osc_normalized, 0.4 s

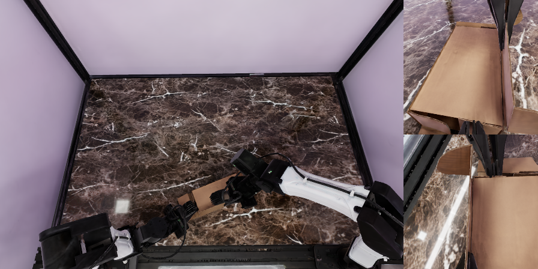R 171 -21 75, -31 55 -77, 93 34 -13, 2. L 156 87 48, 49 -78 -40, -85 -53 -1, 2. Camera 40 58 908, 42 0 -91, -1 -100 -1

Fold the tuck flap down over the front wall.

[0.001, 0.001, 0.003, 0.000, 0.000, 0.000, 0.97, 0.000, 0.005, -0.012, 0.012, -0.006, 0.006, 0.94]
